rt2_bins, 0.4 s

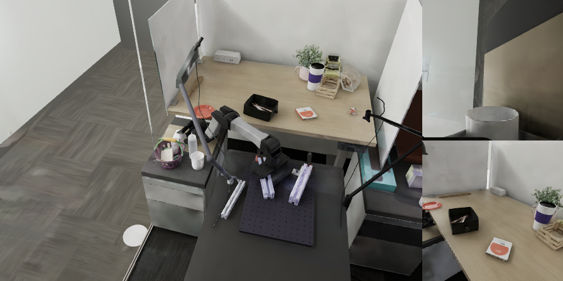R 650 82 43, 91 8 -40, -36 -29 -89, 68. Camera -665 928 1354, 58 -48 -66, -65 -76 -1

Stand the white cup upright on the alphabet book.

0 128 128 128 128 128 128 32
